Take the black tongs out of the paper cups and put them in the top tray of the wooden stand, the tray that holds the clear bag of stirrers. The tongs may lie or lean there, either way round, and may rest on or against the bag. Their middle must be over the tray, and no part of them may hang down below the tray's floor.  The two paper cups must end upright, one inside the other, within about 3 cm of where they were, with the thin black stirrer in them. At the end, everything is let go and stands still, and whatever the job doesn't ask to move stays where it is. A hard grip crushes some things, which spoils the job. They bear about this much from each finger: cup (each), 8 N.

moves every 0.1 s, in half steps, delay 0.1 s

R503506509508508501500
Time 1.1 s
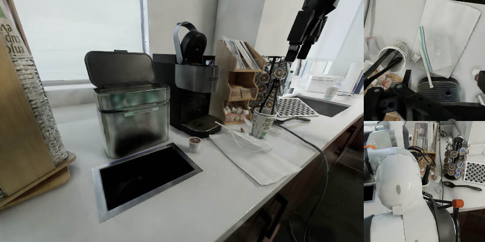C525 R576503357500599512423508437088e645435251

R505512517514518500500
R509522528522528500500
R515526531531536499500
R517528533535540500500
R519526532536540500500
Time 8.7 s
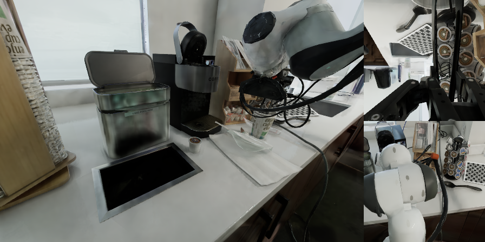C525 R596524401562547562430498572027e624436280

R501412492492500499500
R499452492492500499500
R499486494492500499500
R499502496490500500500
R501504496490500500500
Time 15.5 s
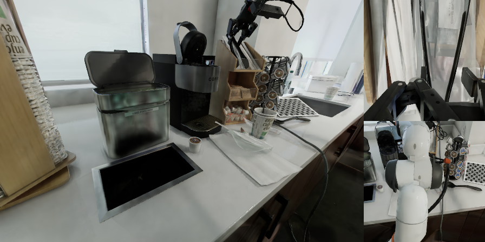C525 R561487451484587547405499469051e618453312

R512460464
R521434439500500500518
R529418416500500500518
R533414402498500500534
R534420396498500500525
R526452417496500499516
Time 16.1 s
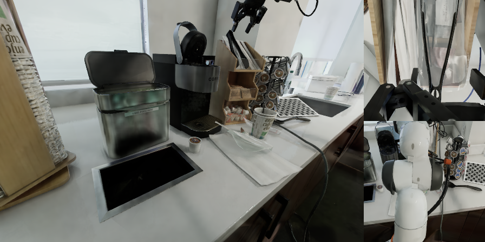C525 R564474443485586548405500469076e620448306

R518482444496498501507
R510508467
R505518483
R504518489
R504512490
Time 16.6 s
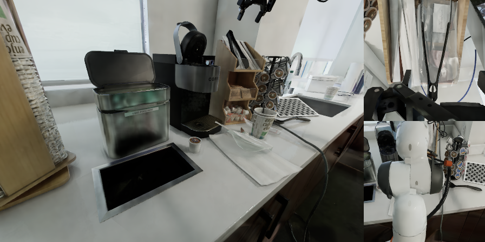C525 R566469436485587547405500469088e623443299

R503504492
R503498494
R501496496
R498496498
hold
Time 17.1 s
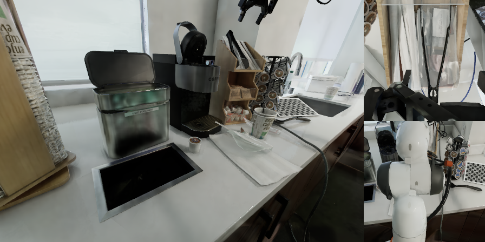C525 R567470435484587546405499469088e623443298

hold
R497502504
R497502504
hold
hold
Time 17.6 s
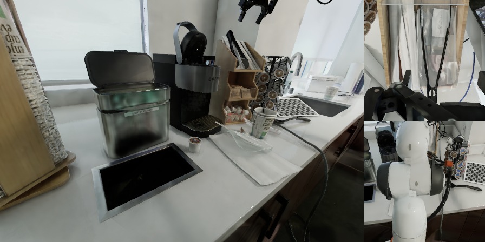C525 R567470434484587546405499468088e624442297

hold
hold
hold
hold
hold
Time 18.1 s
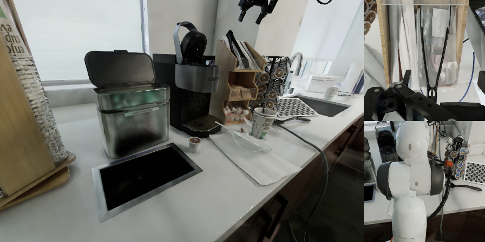C525 R567470434484587546405499468088e624442297

hold
hold
hold
hold
hold
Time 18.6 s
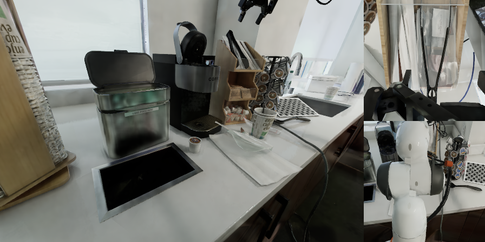C525 R567470434484587546405499468088e624442297

hold
hold
hold
hold
hold
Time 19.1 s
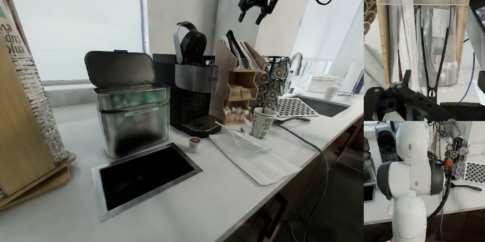C525 R567470434484587546405499468088e624442297

done
